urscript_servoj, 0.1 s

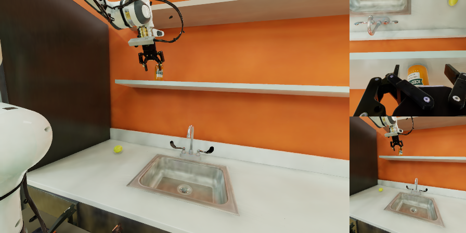R joints 14 1 -14 -84 -3 111 -1, 659 -18 566, 42 -4 -91, 4 100 -3, 88. Camera -91 -364 423, 96 25 -15, 26 -96 5
servoj([0.2414, 0.0184, -0.2520, -1.4742, -0.0463, 1.9322, -0.0145])
rq_move(0)

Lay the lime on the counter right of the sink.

servoj([0.2817, -0.1848, -0.1965, -1.8416, -0.0945, 2.0882, 0.0696])
